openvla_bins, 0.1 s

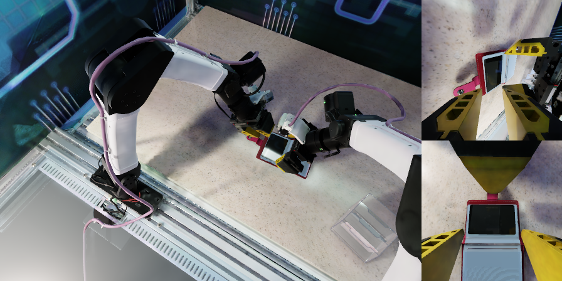R 211 23 762, -51 18 84, 45 -77 44, 95. L 144 -18 756, 59 64 50, 66 -2 -75, 35. Camera 705, 0 -49 -87

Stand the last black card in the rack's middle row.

128 129 129 128 128 128 255 128 128 128 128 128 128 91
